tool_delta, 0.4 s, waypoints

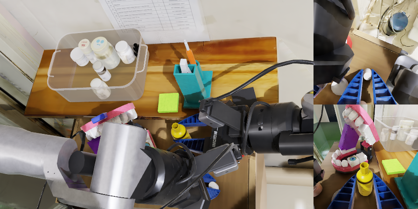R -150 701 299, -93 31 20, 21 1 98, 32. L -101 730 191, 36 93 12, 31 0 -95, 18. Camera 717, -25 85 46, 96 28 0

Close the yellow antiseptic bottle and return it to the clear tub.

R500500500500500500468 L500505487500500500482
